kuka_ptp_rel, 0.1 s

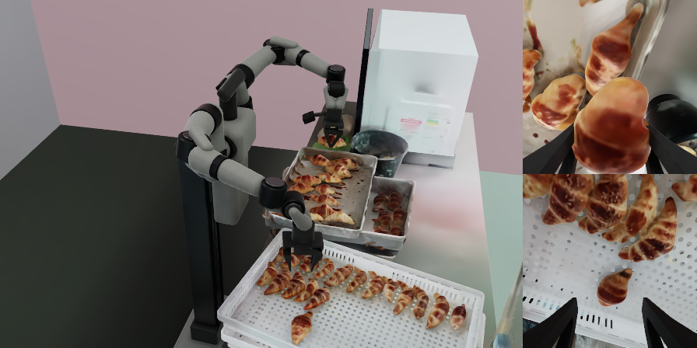R joints -99 78 -87 -69 2 -33 -81, 394 -504 342, 2 -12 -99, 97 26 -2, 52. L joints -96 71 -75 -114 7 -43 -83, 363 152 343, -2 -4 -100, -23 97 -3, 48. Torso joints 707. Base. Camera 566 -1492 1318, -22 79 -56, 96 27 0

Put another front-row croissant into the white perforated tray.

R: PTP_REL {A1 -1.28, A2 0.53, A3 -0.63, A4 -2.43, A5 -0.70, A6 -2.32, A7 0.00}
R: GRIP(50.9)
L: PTP_REL {A1 0.43, A2 0.60, A3 -0.04, A4 1.71, A5 0.41, A6 1.47, A7 -0.15}
L: GRIP(46.9)
